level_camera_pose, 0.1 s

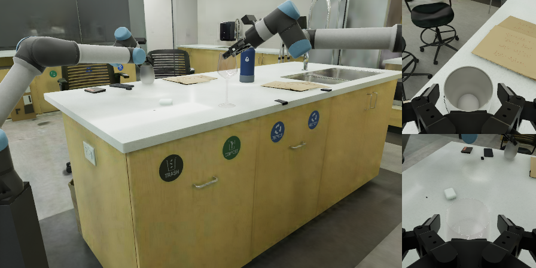R 113 113 1279, -72 57 38, 47 0 88, 85. L -328 213 1832, 25 64 73, 95 0 -32, 84. Camera 325, 0 33 94, 100 1 0
R528528570428557538547500588085 L418553708525564573595500468084

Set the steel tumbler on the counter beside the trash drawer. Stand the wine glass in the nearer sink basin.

R525531571428557538546500589085 L419557711525564573595500468084
